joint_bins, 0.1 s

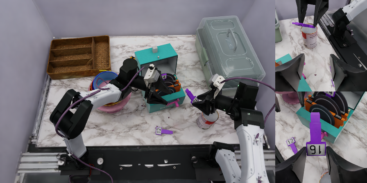R joints -12 43 42 -41 -58 -34, 208 -211 213, 56 75 -35, 79 -61 -5, 37. L joints -39 102 61 36 72 0, 228 -83 217, -37 -93 -3, -93 37 7, 48. Camera -156 38 956, 48 0 -88, -1 -100 -1

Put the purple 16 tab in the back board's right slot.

133 131 128 129 128 128 0 127 132 133 130 127 125 150
